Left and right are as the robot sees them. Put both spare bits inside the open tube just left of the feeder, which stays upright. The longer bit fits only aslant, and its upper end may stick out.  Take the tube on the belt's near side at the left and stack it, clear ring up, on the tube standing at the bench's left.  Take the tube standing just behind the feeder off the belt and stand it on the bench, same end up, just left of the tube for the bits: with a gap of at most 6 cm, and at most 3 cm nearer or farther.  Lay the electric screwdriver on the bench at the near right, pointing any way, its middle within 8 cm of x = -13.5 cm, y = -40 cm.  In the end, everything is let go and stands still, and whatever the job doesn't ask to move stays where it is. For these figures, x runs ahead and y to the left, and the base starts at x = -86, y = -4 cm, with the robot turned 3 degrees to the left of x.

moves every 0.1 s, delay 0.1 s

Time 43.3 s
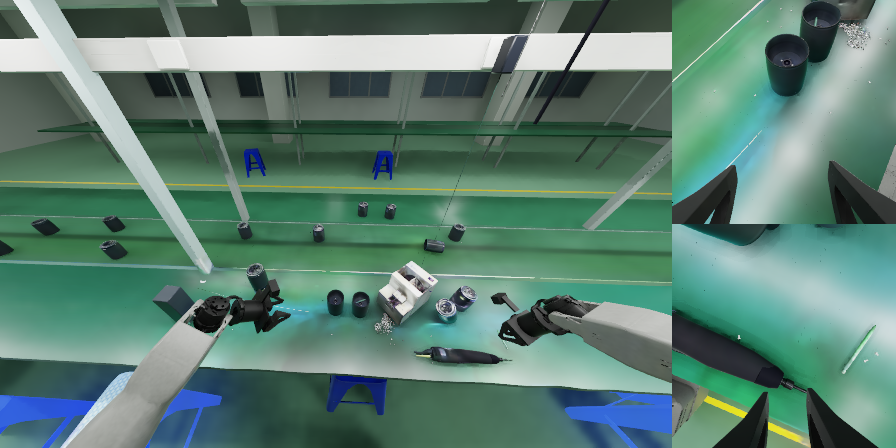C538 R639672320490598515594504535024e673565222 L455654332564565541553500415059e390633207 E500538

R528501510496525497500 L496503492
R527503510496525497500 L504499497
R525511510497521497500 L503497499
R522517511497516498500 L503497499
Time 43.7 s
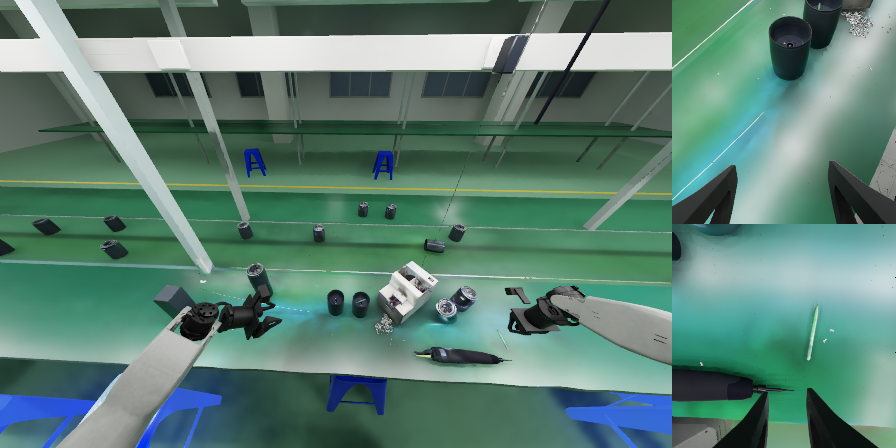C538 R651673324500599512600500498024e672567225 L451656329563566541554500416059e388630203 E500538

R513531509498508500500 L502497499
R506541507 L502498500
R500538500e493523510
R498531496e494519506
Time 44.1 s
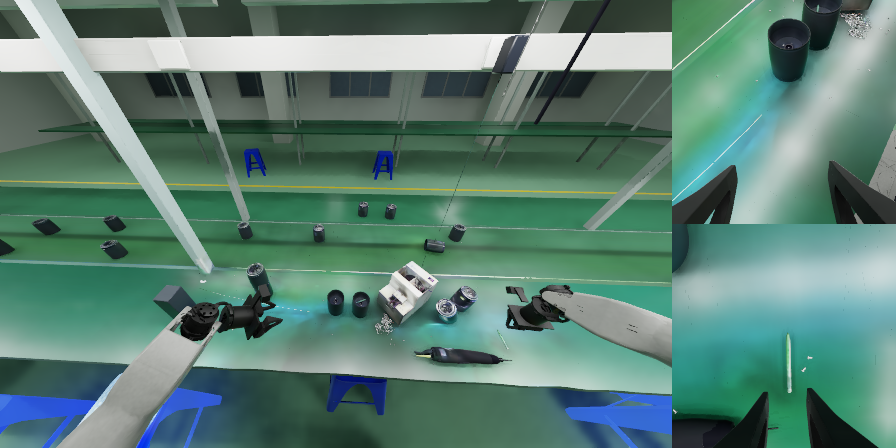C538 R657683329502599512599500487024e670573230 L451655329564565541554500416059e388630203 E500538

R499518496
R499512492
R501505494
R502502496
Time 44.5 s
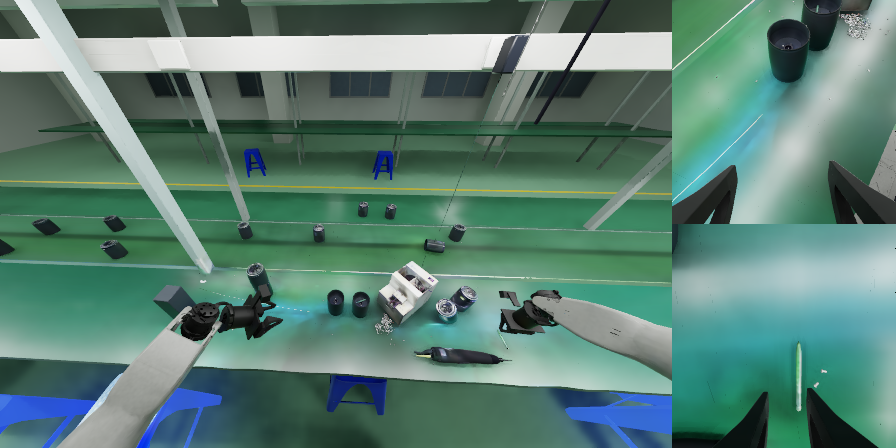C538 R655688330500599511599501488024e669578232 L451655329564565541554500416059e388630203 E500538

R502502496
R502502496
R502501497
R501500498
hold
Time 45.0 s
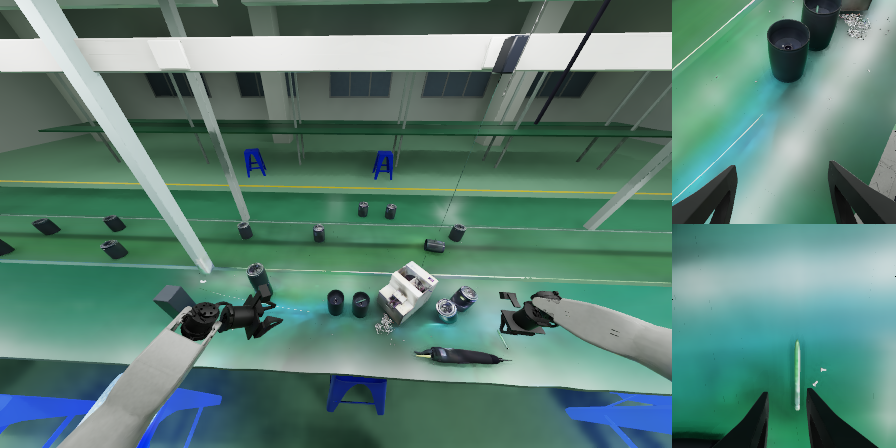C538 R655689329501599510599501488024e669578232 L451655329564565541554500416059e388630203 E500538

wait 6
R503506498
R506513495
R505518496
R501520498
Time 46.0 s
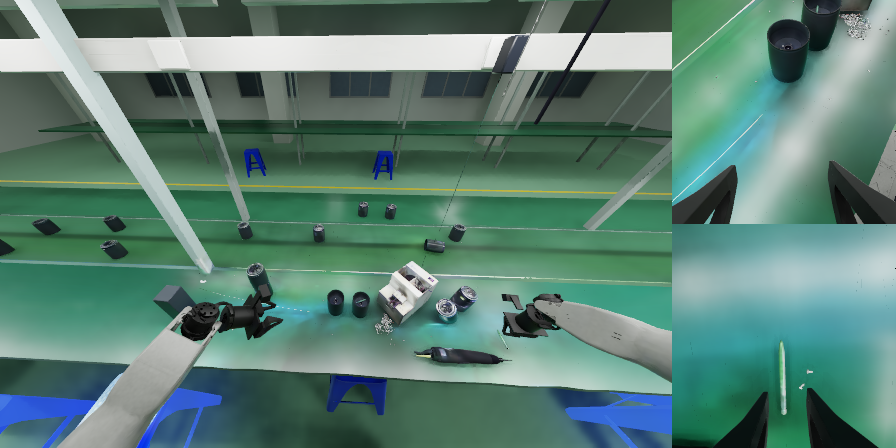C538 R658692327502599510599499487024e669579232 L451655329564565541554500416059e388630203 E500538

R496515502
R495509502
R497506502
R499505502
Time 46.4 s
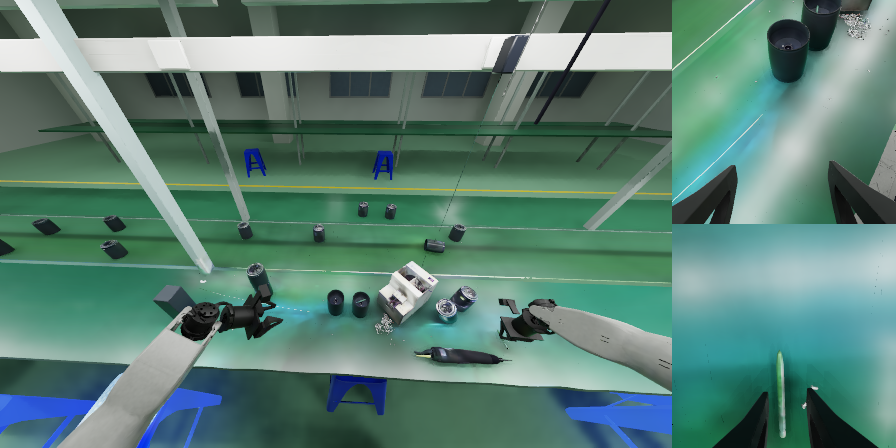C538 R658698327502600510599500488024e668582233 L451655329564565541554500416059e388630203 E500538

R499506501
R498505500
R496503501501499500475
R496502501501499501475
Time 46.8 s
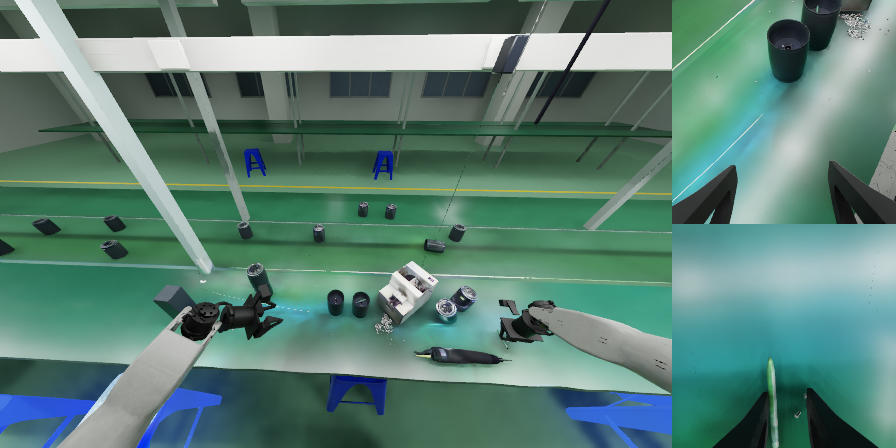C538 R660699327503599510599498488018e667583234 L451655329564565541554500416059e388630203 E500538

R492502501500500502488
R492502500
R492502500e500497504
R493502500
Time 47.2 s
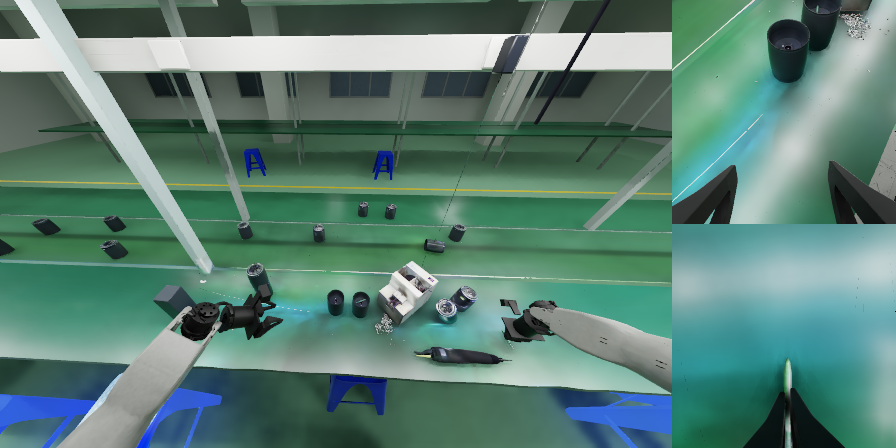C538 R661699328504599511599497487004e667583234 L451655329564565541554500416059e388630203 E500538

R492501500
R492501500
R493502500
R493502500
R493493499
R492484498
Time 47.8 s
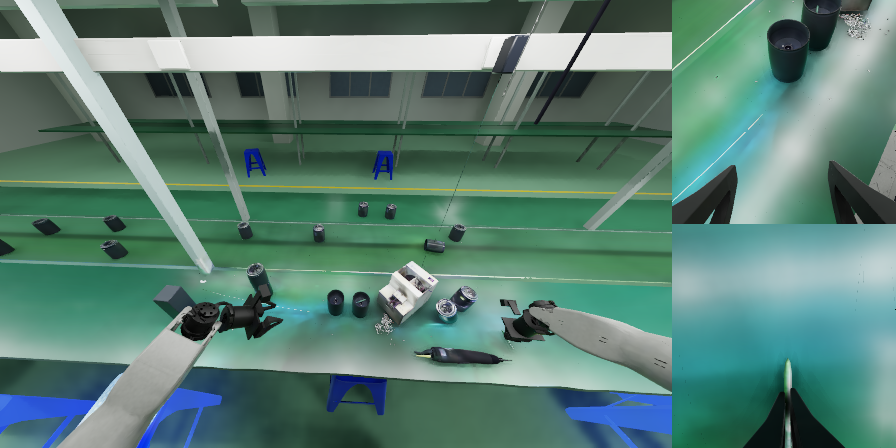C538 R661699328504599510599497487004e668581234 L451655329564565541554500416059e388630203 E500538

R493464499505498501497
R496447502511495500497
R498431504517494498497
R495423505521493498497
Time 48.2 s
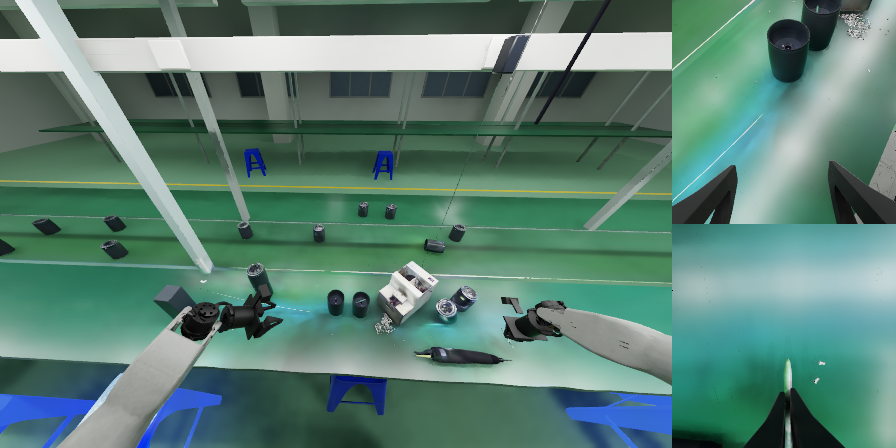C538 R655688326501598519600501492004e670574228 L451655329564565541554500416059e388630203 E500538

R472433503518491499497
R452444502514491500497e504470478
R433463503510491502497
R426479503508491502497
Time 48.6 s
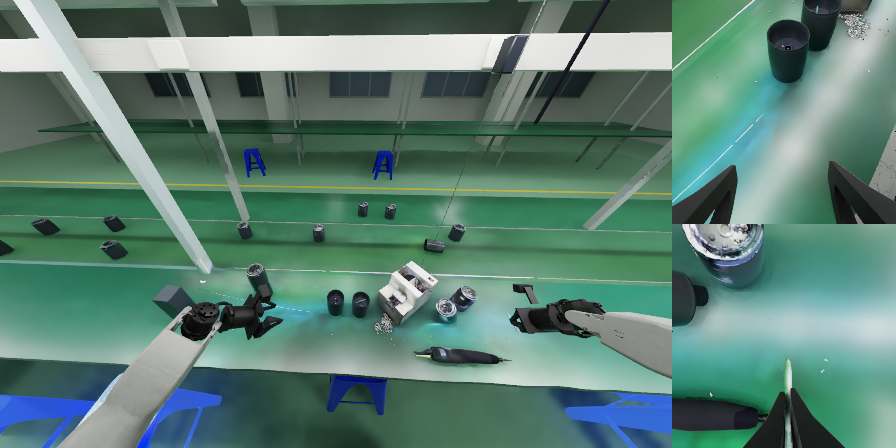C538 R644664328500591541600499503004e673560218 L451655329564565541554500416059e388630203 E500538

R424490501506491502497
R422490505507491503497
R423489510508491503497
R424490513508491503497
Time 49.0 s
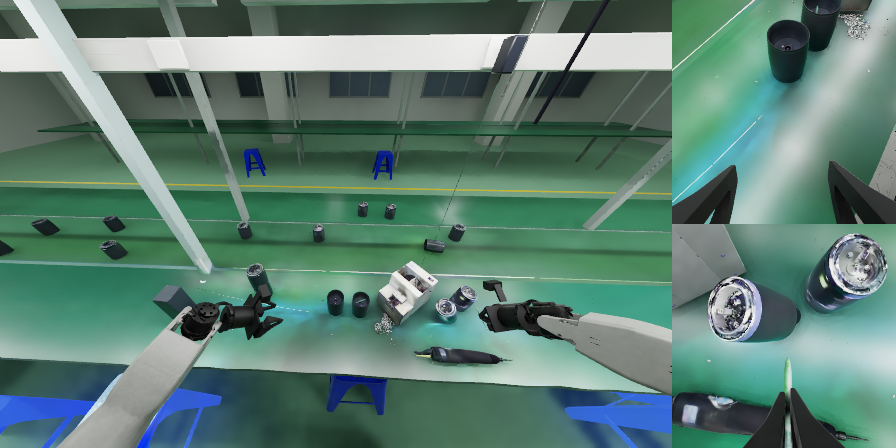C538 R616660330493587549599500514004e672565222 L451655329564565541554500416059e388630203 E500538

R424492516507491503497
R424492519507491503497
R426491522508491503497
R451492515506494502497e486532519
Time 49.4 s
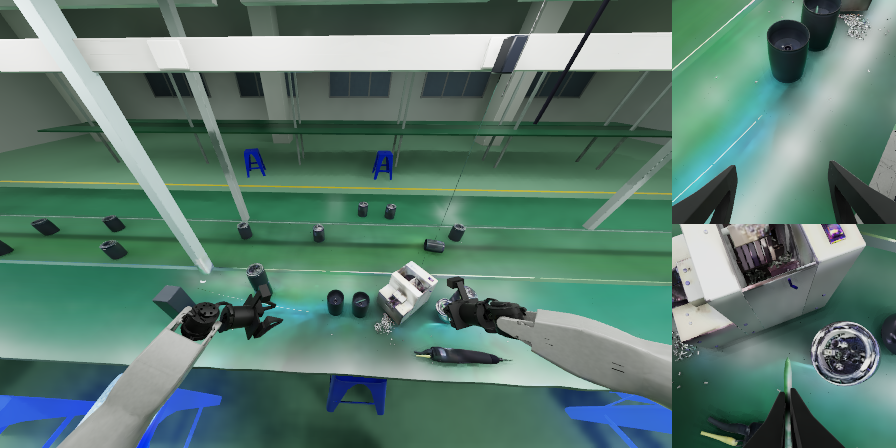C538 R588660335485582555597501525004e669578233 L451655329564565541554500416059e388630203 E500538

R454493514505495502497e484534517
R472498508503497500497
R452503507503494501497
R436500514505492502497
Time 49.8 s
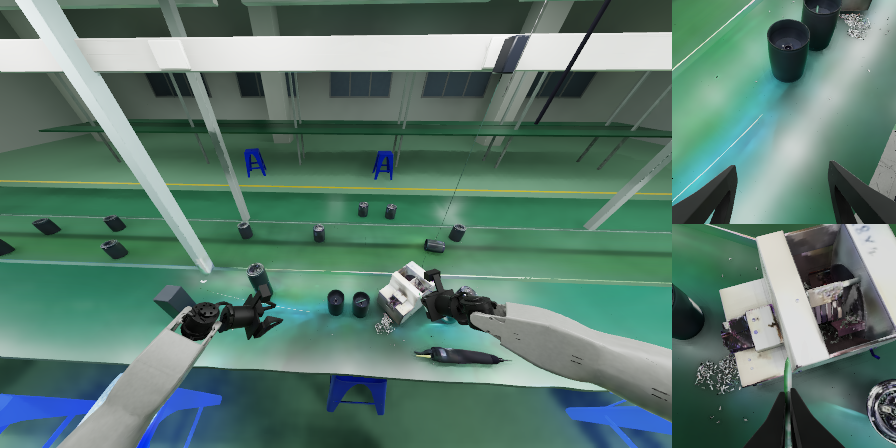C538 R571657341480578560595500532004e663590241 L451655329564565541554500416059e388630203 E500538

R427498522507491502497
R424499523507491503497e458548535
R432504522505495502497e456546531
R438508520502498501497e453544529
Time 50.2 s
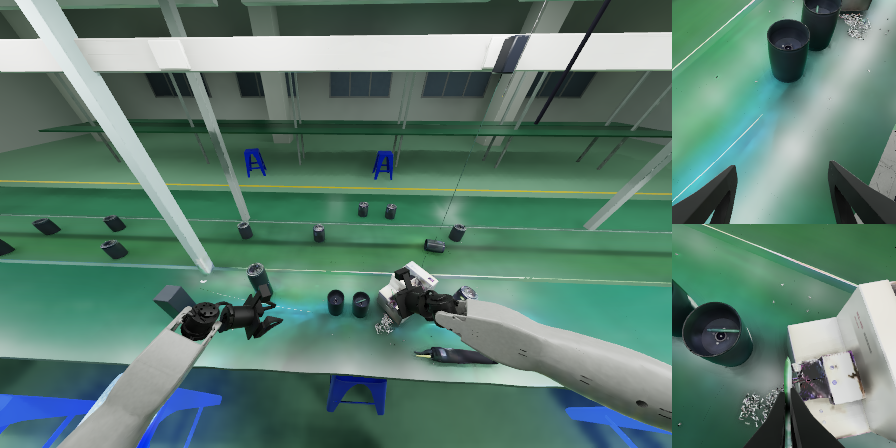C538 R548658347472573562591500541004e652604252 L451655329564565541554500416059e388630203 E500538

R440515518e451542527
R440518518e450539525
R451514516e458530520
R462510512e466521515
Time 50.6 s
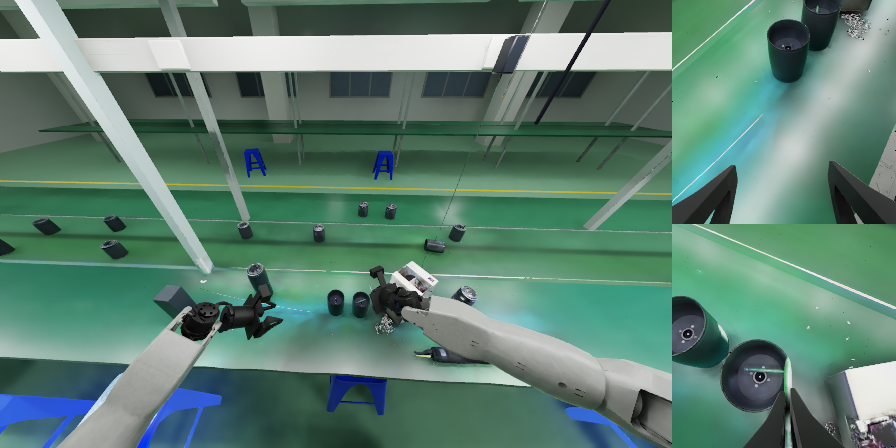C538 R530664353471572563591499542004e638617260 L451655329564565541554500416059e388630203 E500538

R480503506
R497499503
R505498502
R505498502
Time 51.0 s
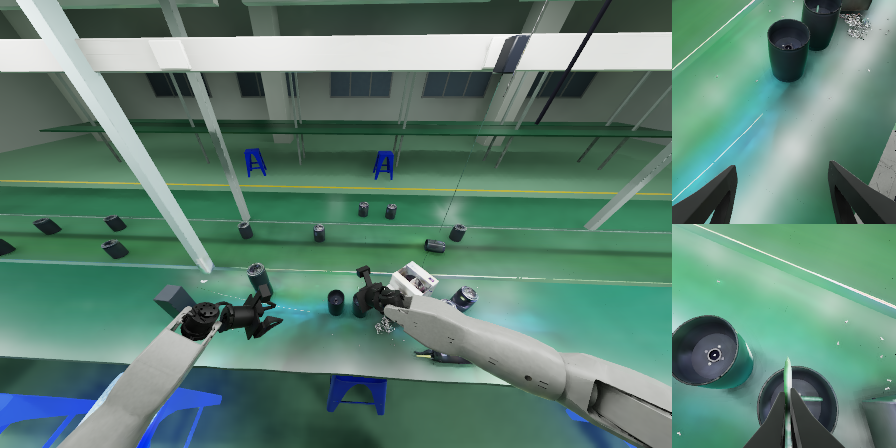C538 R521666355470572562590501543004e630622264 L451655329564565541554500416059e388630203 E500538

R503497502
R502498501
R501497501
R501497501
R500498501
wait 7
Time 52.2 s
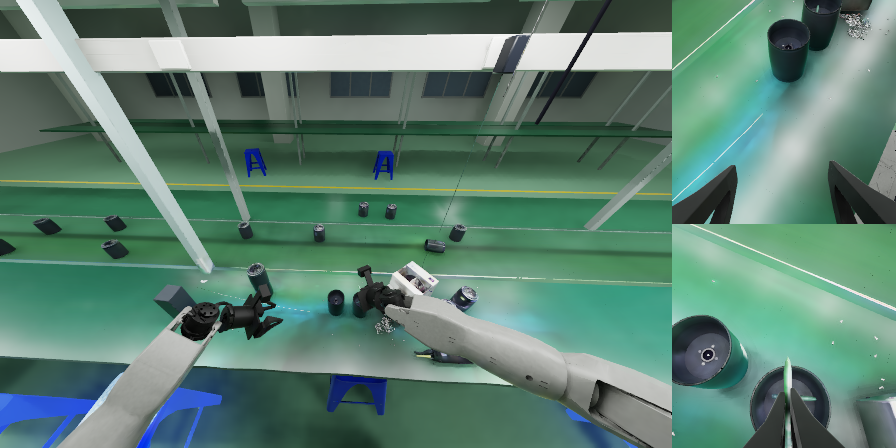C538 R522666355471572563591500542004e630622264 L451655329564565541554500416059e388630203 E500538

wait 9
R500503503
R499508505
R499513506
R496515503
R497514500
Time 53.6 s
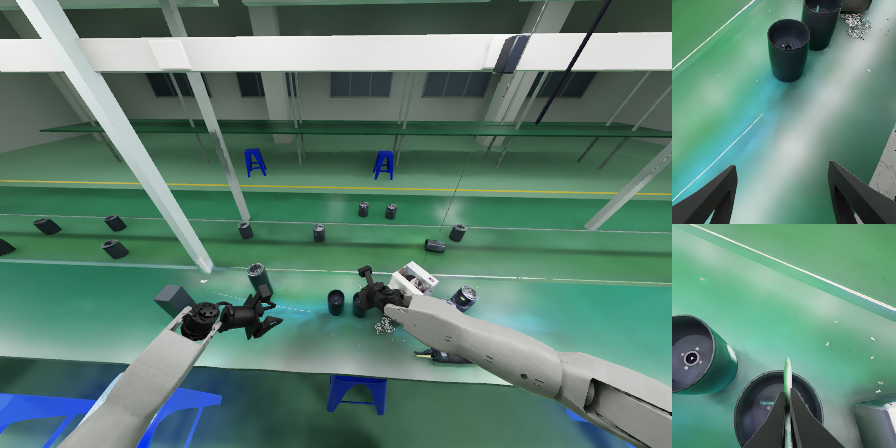C538 R524670358472572563591499542004e629622264 L451655329564565541554500416059e388630203 E500538

R499512499
R499511497
R499511497e497506492
R498506497500499501514e497505493
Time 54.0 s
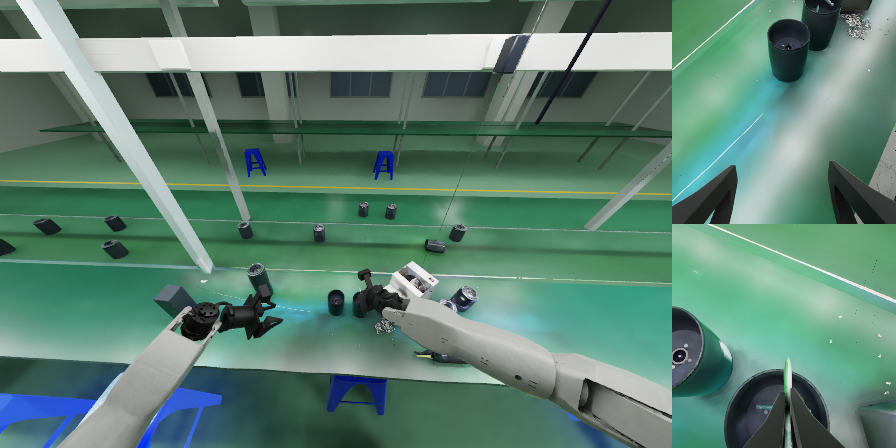C538 R524675358472572563591499542004e629623263 L451655329564565541554500416059e388630203 E500538

R498503496500500501512
R499501497500500500509
R499498500
R500490498
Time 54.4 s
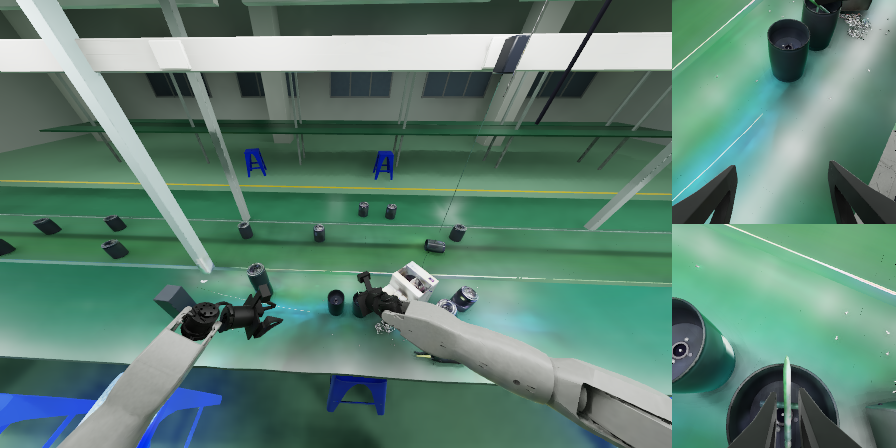C538 R523677357471572563590499543014e628625262 L451655329564565541554500416059e388630203 E500538

R500481496
R506472491500500501536
R510466486500500501536
R528471473500500500522
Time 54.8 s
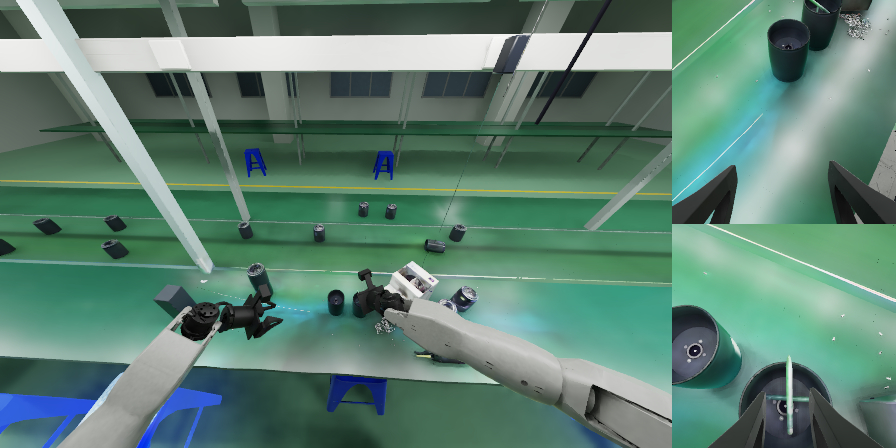C538 R524670355471572563591500542037e631623260 L451655329564565541554500416059e388630203 E500538

R541479461
R550486452e548473454
R553487451e549468450
R540489460e537472461
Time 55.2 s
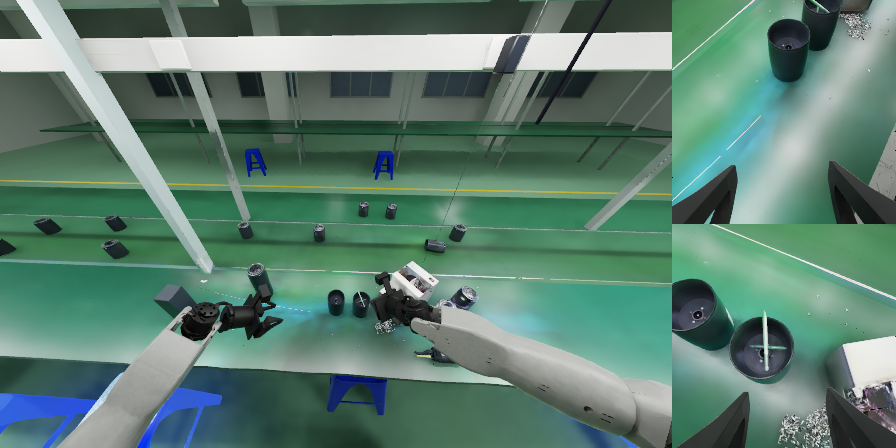C538 R537661343471572564591499542049e644616251 L451655329564565541554500416059e388630203 E500538

R528493470e527476472
R514497485
R502498495
R497497499
